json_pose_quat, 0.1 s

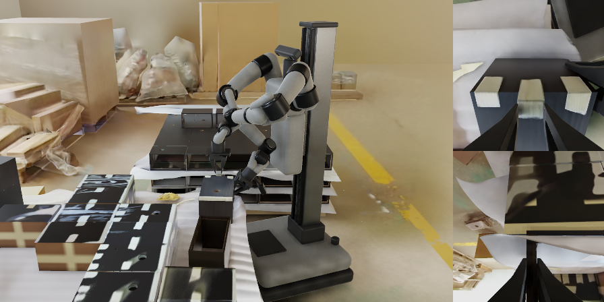R 258 50 39, 56 -23 -80, 38 93 0, 9. L 320 27 139, 0 -1 -100, -93 38 0, 23. Camera 852 1648 851, -31 -89 -34, -94 33 0
{"right": {"position": [0.258, 0.050, 0.039], "rotation": [0.313, 0.183, 0.930, -0.060], "gripper": 0.009}, "left": {"position": [0.320, 0.027, 0.139], "rotation": [0.003, 0.558, -0.830, 0.002], "gripper": 0.023}}

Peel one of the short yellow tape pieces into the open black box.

{"right": {"position": [0.257, 0.050, 0.039], "rotation": [0.313, 0.182, 0.930, -0.060], "gripper": 0.000}, "left": {"position": [0.320, 0.029, 0.143], "rotation": [0.005, 0.560, -0.828, -0.003], "gripper": 0.019}}
